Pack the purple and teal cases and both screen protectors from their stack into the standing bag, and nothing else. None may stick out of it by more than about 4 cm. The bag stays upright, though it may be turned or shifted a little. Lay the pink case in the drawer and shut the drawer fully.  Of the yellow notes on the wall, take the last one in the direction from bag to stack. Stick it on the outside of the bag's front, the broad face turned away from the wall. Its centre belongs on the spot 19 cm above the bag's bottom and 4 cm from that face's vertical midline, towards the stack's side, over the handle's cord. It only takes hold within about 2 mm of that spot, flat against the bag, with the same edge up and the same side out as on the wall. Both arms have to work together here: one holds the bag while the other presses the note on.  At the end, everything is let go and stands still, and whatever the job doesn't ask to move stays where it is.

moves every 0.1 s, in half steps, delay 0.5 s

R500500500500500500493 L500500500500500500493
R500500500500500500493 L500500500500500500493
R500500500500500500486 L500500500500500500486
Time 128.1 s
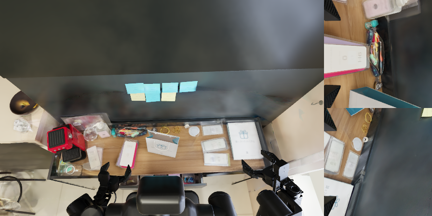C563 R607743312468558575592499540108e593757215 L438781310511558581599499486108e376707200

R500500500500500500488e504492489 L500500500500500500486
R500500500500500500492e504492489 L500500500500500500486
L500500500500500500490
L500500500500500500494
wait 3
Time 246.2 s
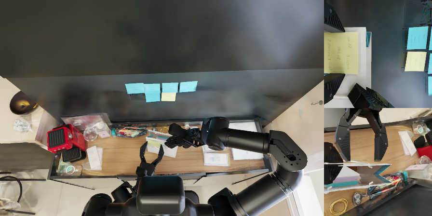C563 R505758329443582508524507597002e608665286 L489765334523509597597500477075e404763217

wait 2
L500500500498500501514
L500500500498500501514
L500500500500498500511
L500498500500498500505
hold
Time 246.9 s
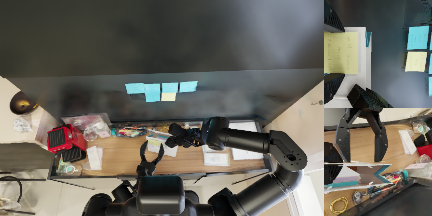C563 R505758330443582509524507597002e608665286 L489765335523508597597500477075e405764217

hold
hold
hold
L493494478
L486490460500502500500
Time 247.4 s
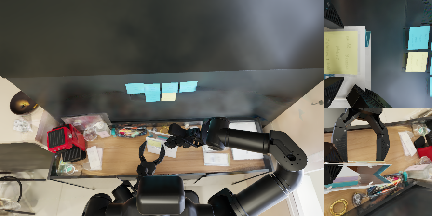C563 R505758329443582508524508597002e608665286 L489765335523509597597501477087e405764217

L492496468
L470476475499508498500
L446452474500514497500
L461464482503510500500
L488488494
Le505500491
Le507502492
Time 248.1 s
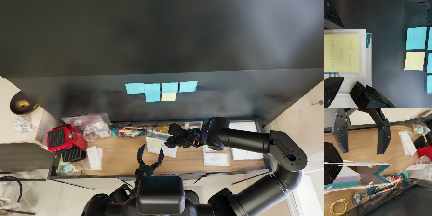C563 R505758329443582508524507597002e608665286 L486763329525510596597500474087e399759215

hold
hold
hold
R500500500500500500527
R500500500500500500527
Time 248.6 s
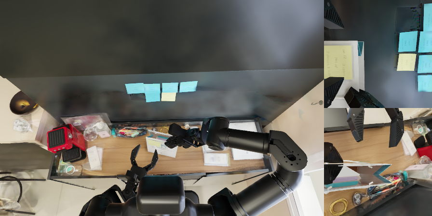C563 R505758329443582508524507597002e608665286 L481758327530509595595500470087e390752214

R500500500500500500521
R500500500500500500508
hold
hold
hold
hold
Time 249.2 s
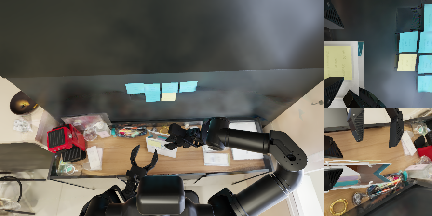C563 R505758329443582508524507597023e608665286 L481758327530509595595500470087e391752213

R501490502
R501480502
R501472504
R501472504
R501472504
R501472504
R499472506
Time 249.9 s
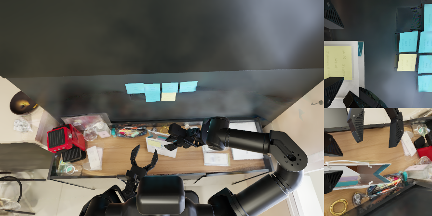C563 R505756329443582507524507597027e608664286 L481758327530509595595500470087e391752213

R501472504
R501474504
R501474504
R501484504
R500494503
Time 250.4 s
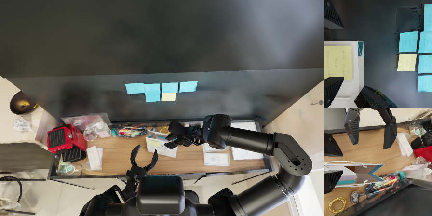C563 R505750329443582508524508597027e609662283 L481758327530509595595500470087e391752213

R501500502
R503500500
hold
hold
hold
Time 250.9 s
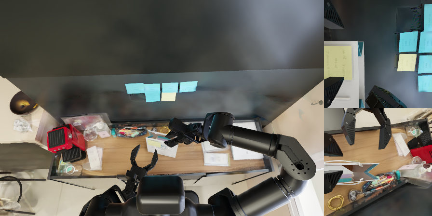C563 R505745330443582508524507597027e608660282 L481758327530509595595500470087e391752213

hold
hold
hold
hold
hold
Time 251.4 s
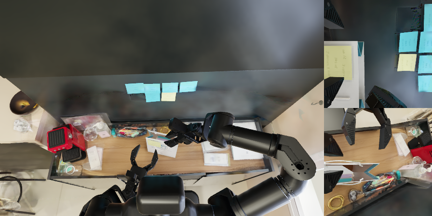C563 R505745330443582508524507597027e608660282 L481758327530509595595500470087e391752213

hold
hold
hold
hold
hold
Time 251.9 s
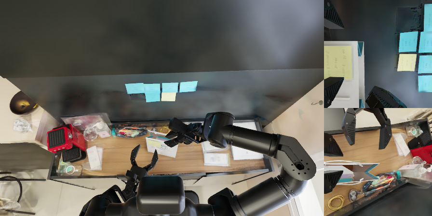C563 R505745330443582508524507597027e608660282 L481758327530509595595500470087e391752213

done
